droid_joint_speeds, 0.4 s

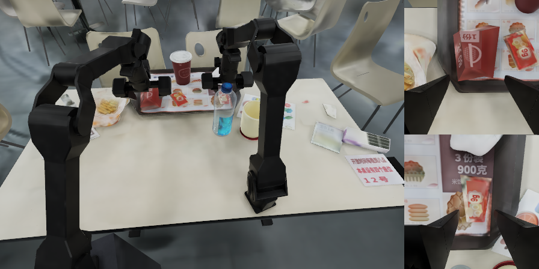R joints -12 117 87 -51 1 6, 409 -324 42, 16 -6 -99, -32 -95 0, 53. L joints -31 132 118 -55 -4 -12, 461 -33 75, 33 -11 -94, -32 -95 0, 85. Camera -126 -2 547, 58 -24 -78, -38 -92 0

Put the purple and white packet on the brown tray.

[0.00, -0.02, 0.12, -0.15, 0.00, 0.00, 0.07, 0.00, 0.00, 0.00, 0.00, 0.00, 0.00, 0.01]
